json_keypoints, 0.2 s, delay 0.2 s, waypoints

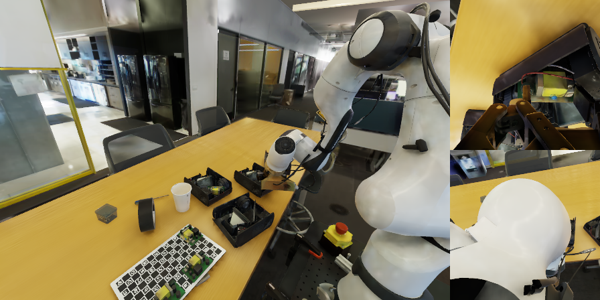R 453 -269 75, 32 -45 -83, 80 59 -1, 49. Camera 117 462 603, 59 -68 -42, -74 -67 4
{"arm": {"points": [414.7, -214.8, 175.4, 425.6, -289.2, 75.8, 481.0, -248.3, 75.1]}}

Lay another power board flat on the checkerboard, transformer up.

{"arm": {"points": [421.7, -220.0, 167.7, 433.5, -295.8, 69.3, 489.3, -255.2, 68.8]}}
